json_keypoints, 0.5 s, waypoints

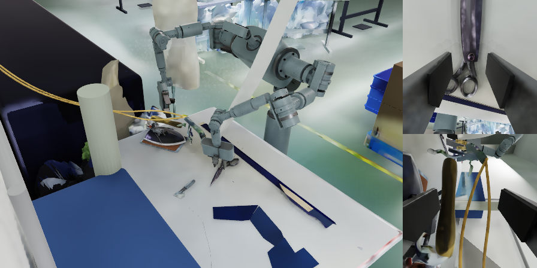R 453 -243 165, 32 95 -3, 0 3 100, 79. L 412 199 43, -26 -16 -95, 54 -84 0, 43. Camera 1268 1301 1185, -46 -68 -56, -83 56 0
{"right": {"points": [414.3, -356.5, 168.4, 453.0, -244.4, 115.5, 453.1, -241.5, 214.6]}, "left": {"points": [442.3, 218.5, 157.1, 428.8, 172.8, 42.6, 394.6, 225.5, 42.8]}}

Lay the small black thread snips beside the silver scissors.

{"right": {"points": [414.3, -356.3, 168.3, 452.9, -244.2, 115.5, 453.1, -241.3, 214.5]}, "left": {"points": [603.5, 218.4, 167.4, 607.7, 182.2, 48.7, 593.4, 244.1, 46.4]}}
